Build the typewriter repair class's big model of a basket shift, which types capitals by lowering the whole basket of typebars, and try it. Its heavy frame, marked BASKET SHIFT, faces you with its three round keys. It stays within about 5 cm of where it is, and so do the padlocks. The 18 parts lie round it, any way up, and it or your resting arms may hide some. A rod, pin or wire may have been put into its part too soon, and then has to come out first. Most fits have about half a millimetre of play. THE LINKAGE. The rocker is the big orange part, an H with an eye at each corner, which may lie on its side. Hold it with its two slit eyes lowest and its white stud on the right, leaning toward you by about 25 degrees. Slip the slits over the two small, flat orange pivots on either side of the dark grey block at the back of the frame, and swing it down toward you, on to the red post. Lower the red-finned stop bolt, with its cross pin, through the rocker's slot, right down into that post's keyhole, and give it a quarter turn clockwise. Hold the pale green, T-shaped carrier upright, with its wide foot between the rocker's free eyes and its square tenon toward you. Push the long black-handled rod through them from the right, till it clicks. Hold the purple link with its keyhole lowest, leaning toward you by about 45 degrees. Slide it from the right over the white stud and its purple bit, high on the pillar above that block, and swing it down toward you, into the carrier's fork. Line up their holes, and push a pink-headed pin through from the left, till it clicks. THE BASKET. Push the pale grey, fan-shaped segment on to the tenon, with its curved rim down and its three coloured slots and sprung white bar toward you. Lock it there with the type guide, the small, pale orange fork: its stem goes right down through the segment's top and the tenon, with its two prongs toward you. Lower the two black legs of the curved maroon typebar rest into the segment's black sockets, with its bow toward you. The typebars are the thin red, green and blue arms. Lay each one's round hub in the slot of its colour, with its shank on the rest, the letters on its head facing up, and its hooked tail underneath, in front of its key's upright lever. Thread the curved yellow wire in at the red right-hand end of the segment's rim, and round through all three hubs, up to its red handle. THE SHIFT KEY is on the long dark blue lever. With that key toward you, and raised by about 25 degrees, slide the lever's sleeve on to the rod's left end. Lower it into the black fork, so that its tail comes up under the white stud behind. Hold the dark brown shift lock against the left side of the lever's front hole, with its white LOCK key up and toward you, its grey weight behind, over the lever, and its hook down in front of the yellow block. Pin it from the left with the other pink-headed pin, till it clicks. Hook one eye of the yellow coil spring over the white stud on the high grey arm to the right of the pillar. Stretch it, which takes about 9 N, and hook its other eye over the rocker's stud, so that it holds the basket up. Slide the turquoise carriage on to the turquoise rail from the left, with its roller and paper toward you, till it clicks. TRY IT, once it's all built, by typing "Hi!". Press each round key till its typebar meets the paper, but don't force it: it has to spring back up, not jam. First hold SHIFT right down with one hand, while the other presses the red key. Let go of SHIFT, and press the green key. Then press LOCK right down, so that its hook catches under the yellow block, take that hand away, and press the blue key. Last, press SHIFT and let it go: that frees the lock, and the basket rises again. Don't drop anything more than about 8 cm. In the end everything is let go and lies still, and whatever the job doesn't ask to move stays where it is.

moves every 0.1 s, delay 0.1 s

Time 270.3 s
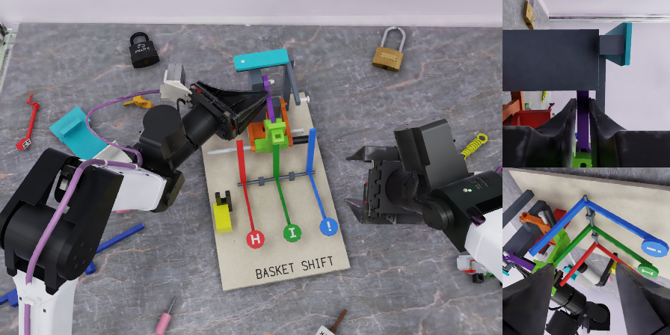C565 R536684327483586548495548413060 L500680368569498572498400499011

L498505506501496502490
L498505506501496502490
L498505507501496502490
L498505507500496502490
L498505507500496502490
L495495507503496500490
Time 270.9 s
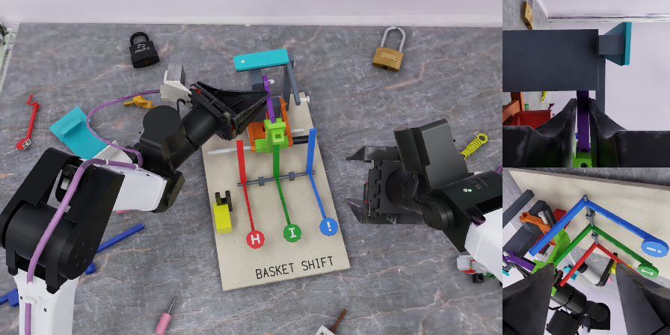C565 R536684327483586548495548413060 L500680368569498572498400499011

L492486507506496499490
L495489506505497499490
L499492504504498500490
L499492504504498500490
L499495504503497500516
L499498505502497500516
L499500505501497501515
L502503502
L504504499498502501500
L505504497497503500500
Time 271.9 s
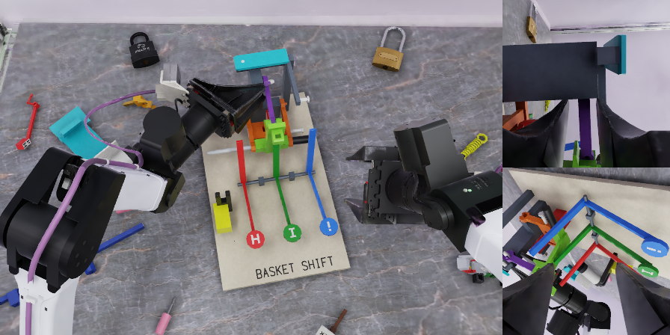C565 R536684327483586548495548413060 L498681370564498577500400496026

L506502497497504500500
L506502497497504500500
L505502497497504500500
L505502497497504500500
L505502497497504500500
L506502496497504500500
L505501497498504499500
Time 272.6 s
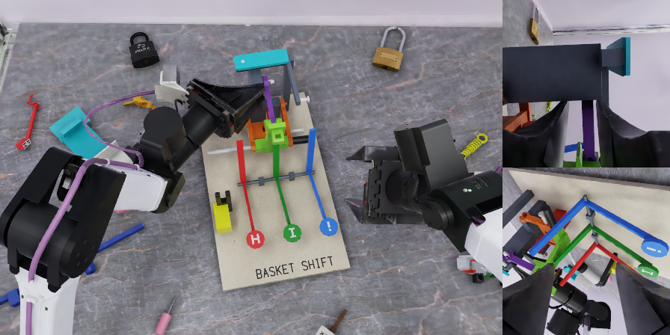C565 R536684327483586548495548413060 L498682371564499577501400498026

L504499498499503499500
L503498498499503499500
L503499498
L502499498
L501498499
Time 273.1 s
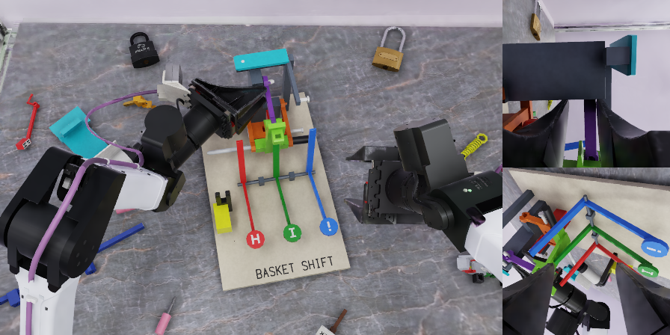C565 R536684327483586548495548413060 L499682370566500575501400498026

hold
hold
hold
L494498496
L488497492
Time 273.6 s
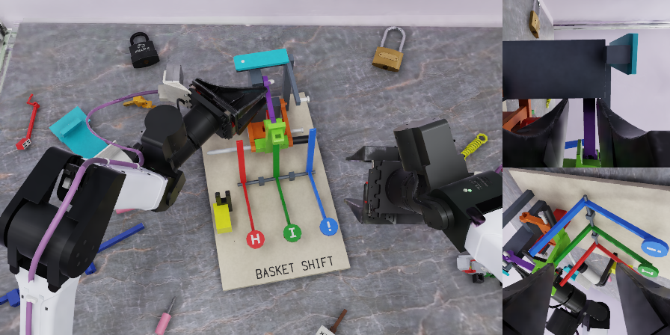C565 R536684327483586548495548413060 L499682370566500575500400499026

L479499482502500501500
L471500473504501503500
L465503471508505510500
L465498475514509515500
L467491477520512517500
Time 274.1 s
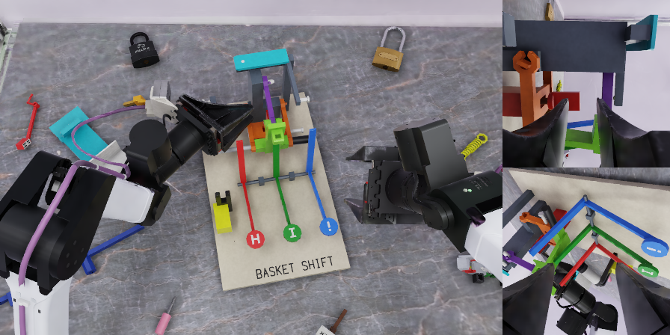C565 R536684327483586548495548413060 L490688363568505573506400501027

L469491475522514519500
L472497472522515521500
L473501471521516522500
L472505470520516523500
L471508470519516523500
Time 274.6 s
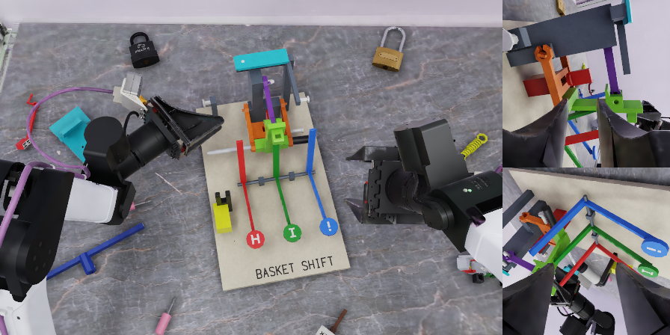C565 R536684327483586548495548413060 L478687357577506563525406478027

L471510470518516524500
L471513470518517524500
L471514469517517524500
L471516468516517523500
L470518467515517523500
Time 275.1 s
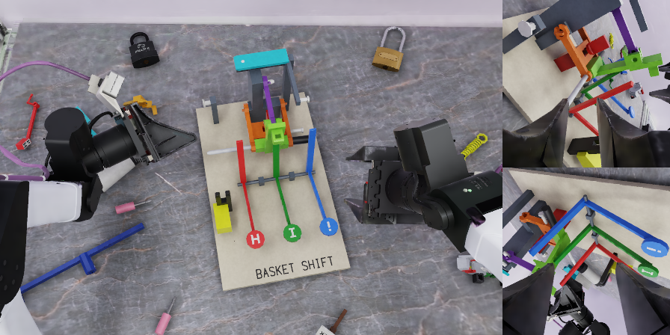C565 R536684327483586548495548413060 L466688351584515552543422455027

L471519466515517523500
L471518467515517522500
L471516468515517522500
L470513470516517521500
L470512470516517521500
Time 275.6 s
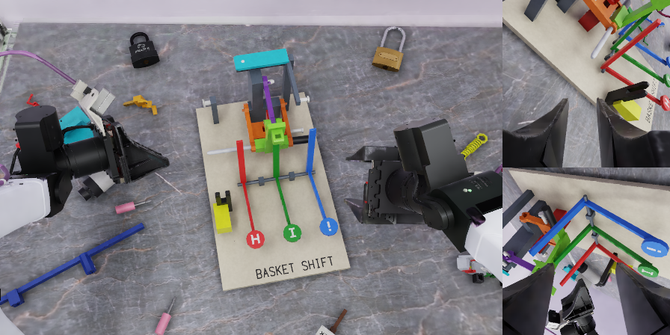C565 R536684327483586548495548413060 L454694343585531543553444436027

L470512468515518521500
L471512467515518521500
L472511466515518520500
L471511466515518521500
L472510469514516520500
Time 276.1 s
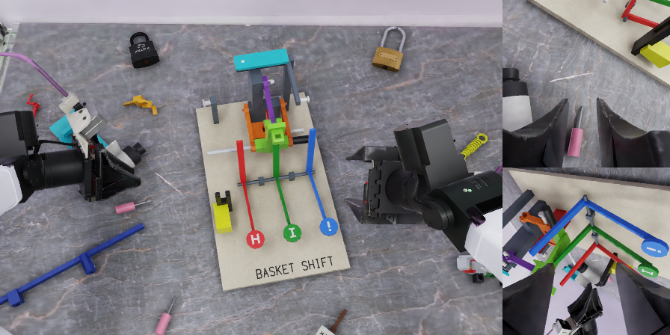C565 R536684327483586548495548413060 L443699336583544535551470419027

L474508472512515519500
L478506475510513516500
L486503480507510511500
L489501483506508509500
L490500484505507508500
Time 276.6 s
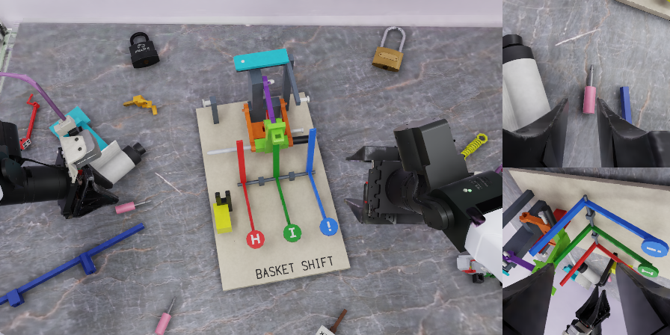C565 R536684327483586548495548413060 L435702331578554531543489411027

L490500485505506508500
L490500485504506507500
L492501485503505506500
L492502484502505506500
L493501484502505505500
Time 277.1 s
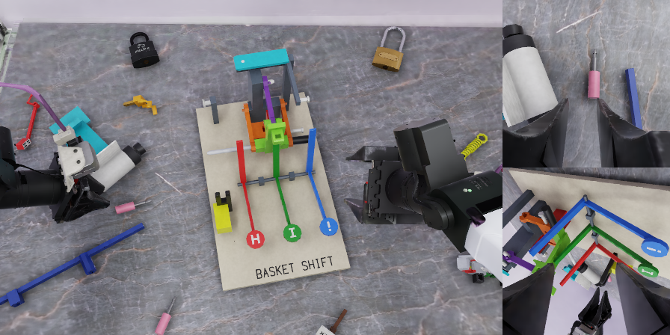C565 R536684327483586548495548413060 L431703329575559531539499408027

L495500484501504504500
L498500485499503502500
L500500486
L502500486
L502499487
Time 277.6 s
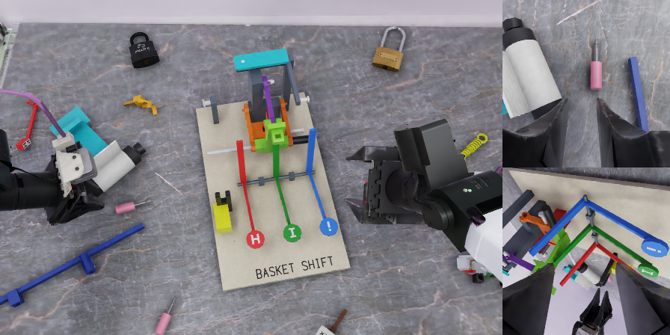C565 R536684327483586548495548413060 L429703329573561530536503407027

L502499487
L502499488
L501501490
L501503492
L501503495
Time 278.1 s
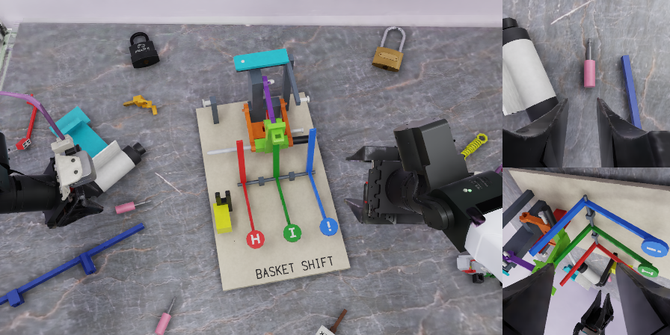C565 R536684327483586548495548413060 L430703326574561529536501407027

L501502498
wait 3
L502502502
L504505502
L506507503
L505506503
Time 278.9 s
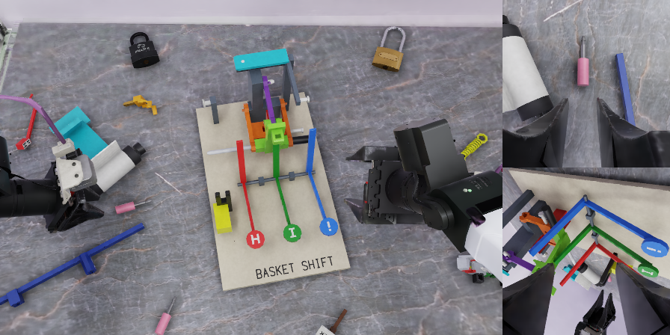C565 R536684327483586548495548413060 L430704325574561528536500407027

L505506505
L507506505
L507507505
L507508505499500501500
L507509505
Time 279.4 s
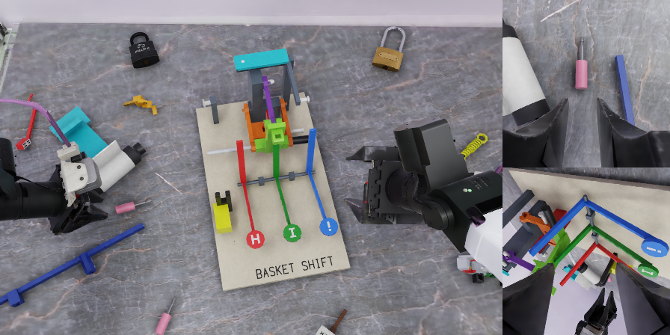C565 R536684327483586548495548413060 L431706325574561529536501407027

L507509505
L507511504
L507512504
L507512504
L508512504498499500500
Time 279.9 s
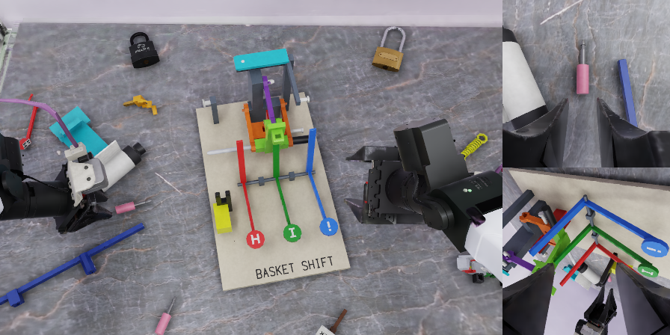C565 R536684327483586548495548413060 L433708326573562529535501407027

L508512505
L507511505
L507511505
L508510505
L507509505
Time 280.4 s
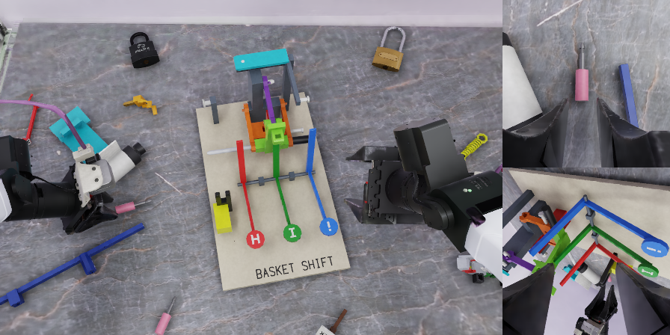C565 R536684327483586548495548413060 L435710326573562529536501407027

L508509505
L509510505
L508509504
L509510504
L508510505
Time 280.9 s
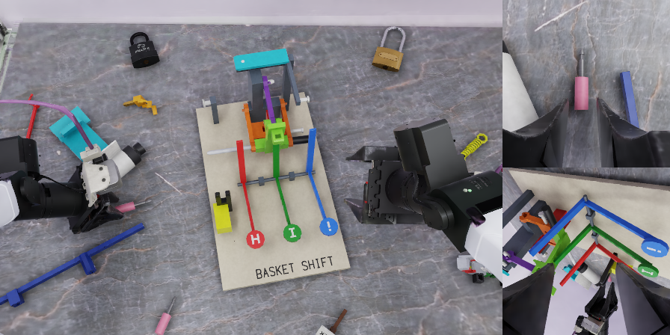C565 R536684327483586548495548413060 L437711327573562529536501407027

L507509505
L506508504
L504506503
L504505503
L504505502
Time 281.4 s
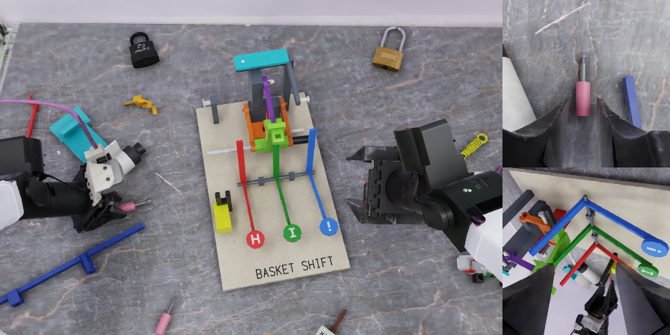C565 R536684327483586548495548413060 L437713328572562529536501407027

L504505501
L503505501
L502503501
hold
hold
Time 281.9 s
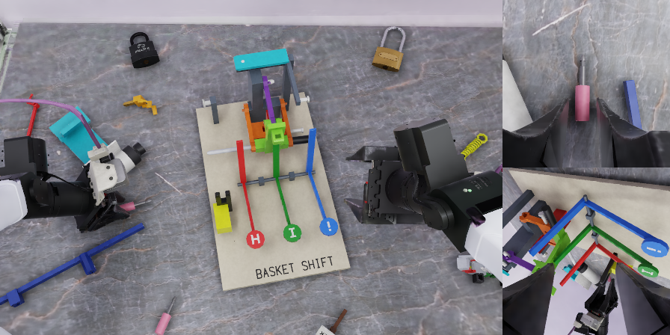C565 R536684327483586548495548413060 L438714328573563528536500407027

L500499500500500500473
L500499500500500500473
L500490500500500500484
L500481500500500500488
L500472500500500500488
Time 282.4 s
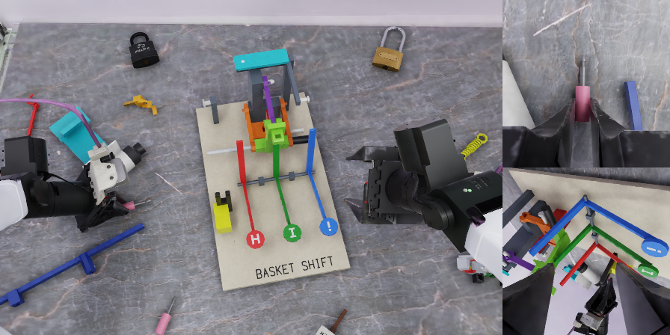C565 R536684327483586548495548413060 L438714328573563528537499407013

L500464502501500500488
L499467506
L499475505
L500485502
L500489502
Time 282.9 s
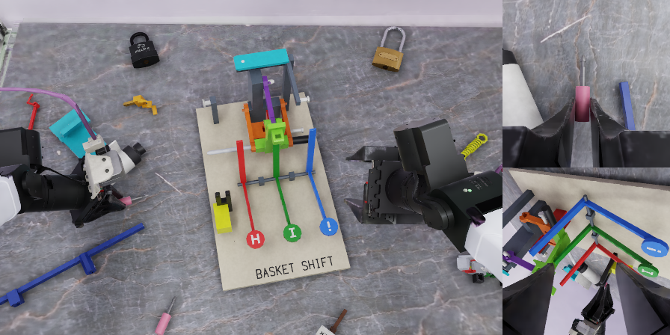C565 R536684327483586548495548413060 L438708328573563528537499407013

L500488504
L499488505
L499489505503500500490
L499490504503500500490
L500494503
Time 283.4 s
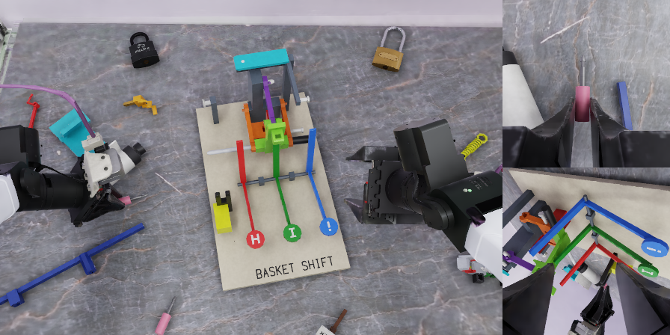C565 R536684327483586548495548413060 L438705329572563529537500407013

L500498501
hold
hold
hold
hold
hold
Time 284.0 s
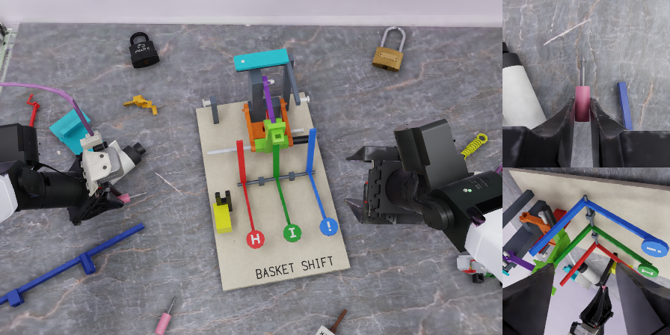C565 R536684327483586548495548413060 L438705328572563529537500407013

hold
R506500502496498503486 L508491508499501498490
R511499503492495506486 L517481515498502497490
R515499504489493508490 L524472523497503495490
R511498504487490509485 L530473522494503494490
R501497500486487510486 L532478517491503493490
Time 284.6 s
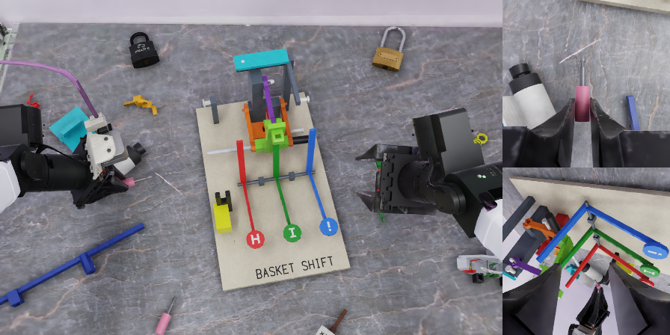C565 R542683330478588542493542409042 L443696336574561528534503406013

R494497497486485511490 L534480514489503492490
R493498494489488509500 L526488507491502493490
R491498493489489510486 L528488507491502493490
R488497493488489510486 L531488507490503493490
R487495498486489512490 L538483512491504493490
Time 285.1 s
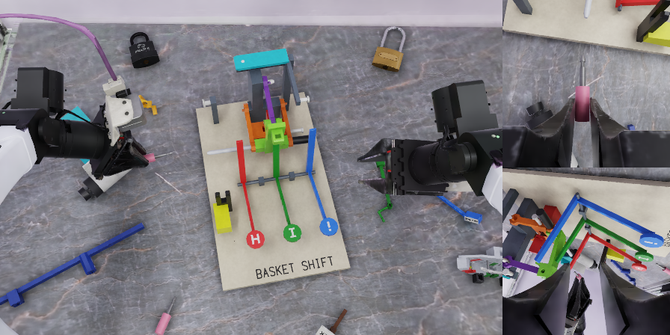C565 R540683330465590527500529404020 L453689342578558522531494405013

R490497498489491509500 L530488509493503494490
R485497495488490510488 L531490505491503494490
R480496493487490511488 L533491504490503494490
R475494495486489512493 L539489508490504493490
R468495496484488514500 L546489505490505493490
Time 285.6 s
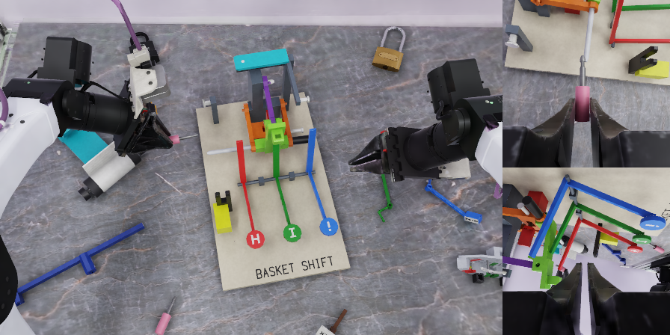C565 R536682333455588514506518402005 L466682348582555515526488404013

R461494494482487515500 L547490503490505493490
R465494491484489513500 L535494501491504494490
R466494490485490512500 L532498500491503494490
R469493489486492511500 L530500499491503495490
R470491492487493510500 L529501500492503496490
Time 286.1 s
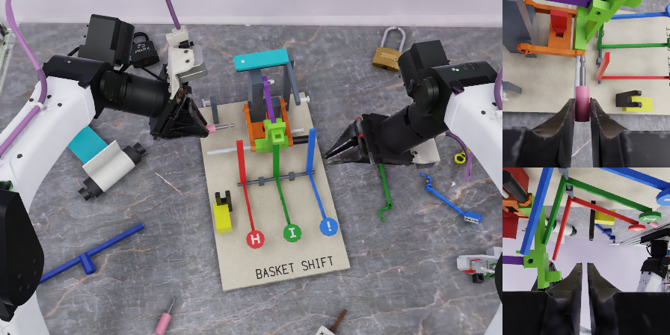C565 R525681335444583496515505401005 L479678350586551507520479404013

R471493492488493510500 L528501501494503496490
R476494491489495508500 L522502500495502497490
R479495491490496508500 L516503501497501498490
R481495493490496507500 L513502503
R481495494490496507500 L512502504
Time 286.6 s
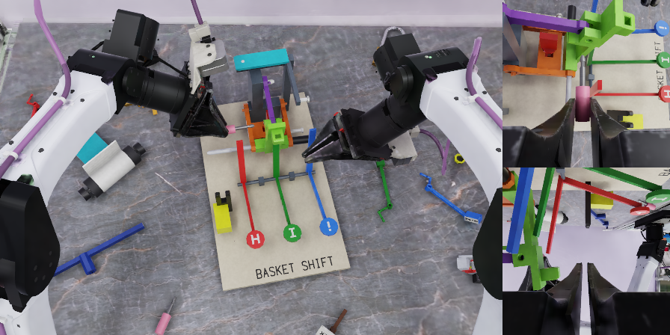C565 R518681335440579487521500402005 L486678349587550502518474405013

R480495494491497506500 L510503504
R480495492491497506500 L507504505
R480495492491497506500 L506504505
R480494494491497506500 L505504505
R482496496491498505500 L505504505
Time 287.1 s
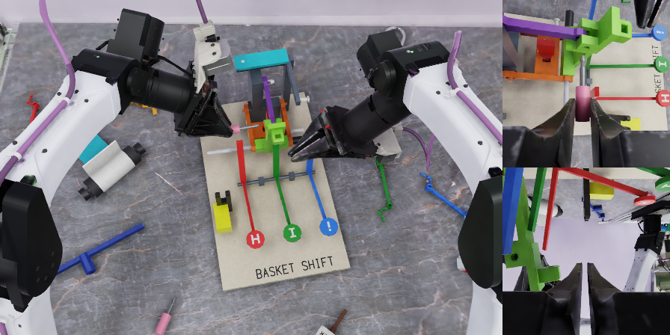C565 R512680335437576482525498403005 L488678349587550502517474405013

R484497496491499504500 L505504505
R489496500491500504500 L504504504
R493496504492501504500 L503502502
R495496503492501503500 L502499501
R496497502492501503500 L501498500
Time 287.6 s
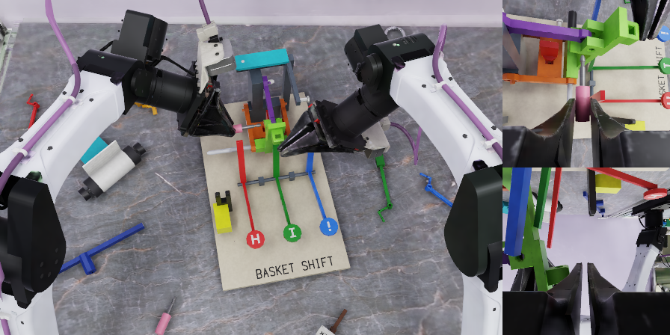C565 R509680338436575480526497404005 L489679350587549502517474405014

R496497502492501503500
R497497501493501503500
R497498500493500503500
R497498499493500502500
R496498501493500503500
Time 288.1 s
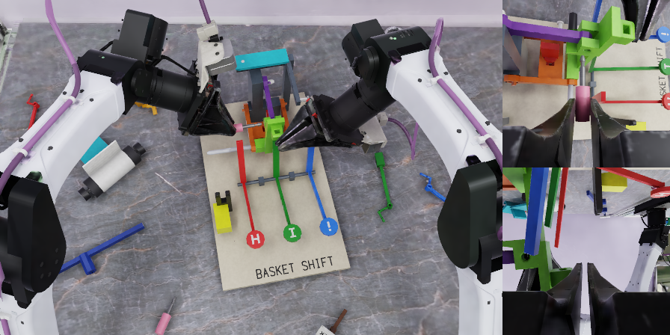C565 R508680340436574479526496404005 L489679351587549502517475405014

R497498501494500503500
R497499501493500503500
R497499500493500502500
R497499500494500503500
R497499500496500503500
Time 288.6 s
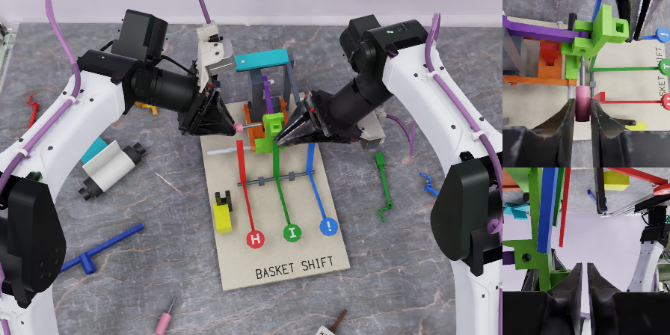C565 R508679341437574477527493404005 L489679350587549502517474405014

R497499500497501503500
R496499500497500503500
R497499500497500503500
R497499500497501503500
R497499500497501503500
R497499500498500503500
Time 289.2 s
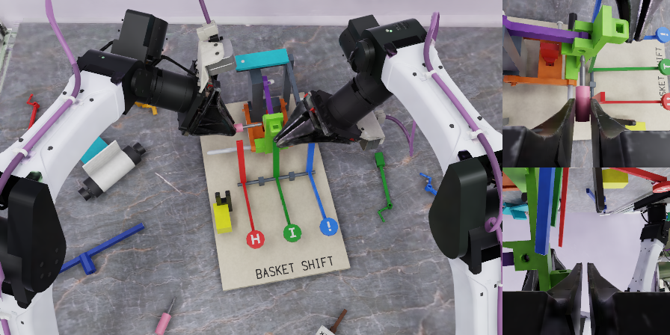C565 R507679341436573476527492404005 L489679350587549502517474405014

R498500500
hold
hold
hold
hold
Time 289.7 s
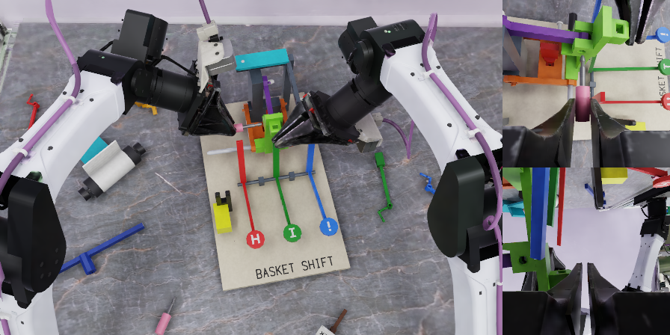C565 R507679340435571475527490404005 L489679350587549502517474405014

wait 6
R500499501
R501499500
hold
hold
hold
hold
R501499499
R501499498
R501499498
R501499498
R501499497
R501499497
R501499497
R501499497
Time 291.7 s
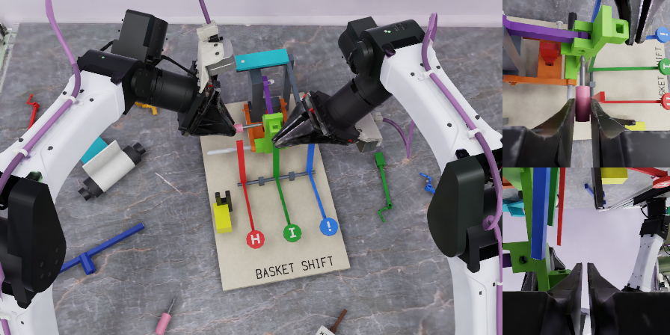C565 R507679340435571474527490404005 L489679350587549502517474405014

R501499498
R501498498
R501497499
R501497499
R501496500
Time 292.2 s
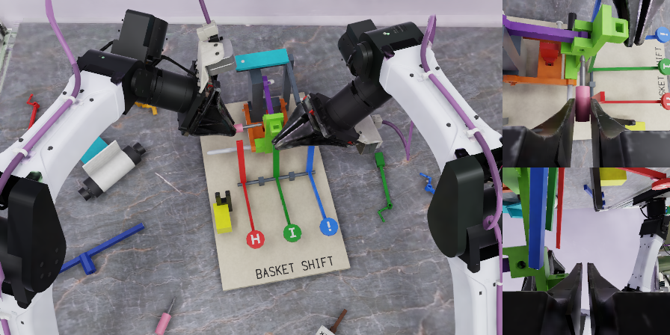C565 R507680340435571474527490404005 L489679350587549502517474405014

R501496500
R500496500
R500497500
R501498499
hold
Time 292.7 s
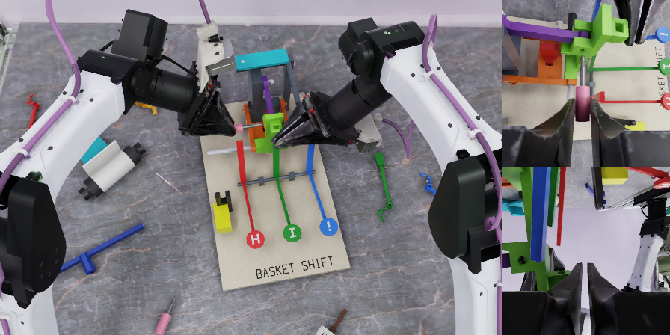C565 R507679340434571475527492404005 L489679350587549502517474405014

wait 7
L500500500
L501500501
L502500501
L503500501
L503500502
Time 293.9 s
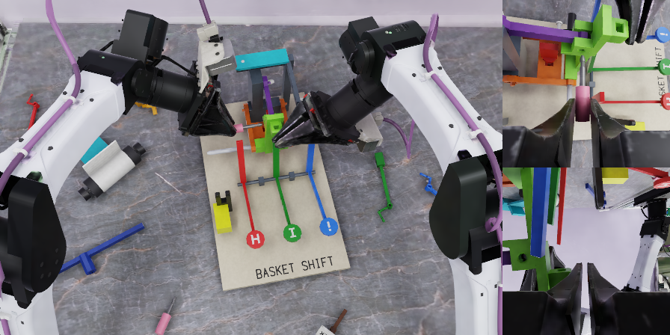C565 R507679340435571475527492404005 L489679350587549502516474405014

L503500502
L502500503
L502500504
L502500504
L503500504
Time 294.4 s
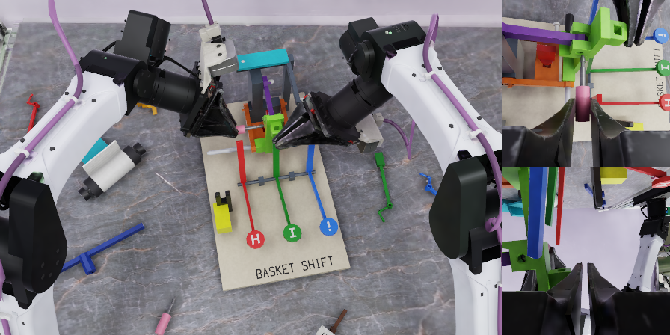C565 R507679340435571475527491404005 L490679350587549501516474405014

L503500505
L503500505
L504500506
L504501506
L505502506
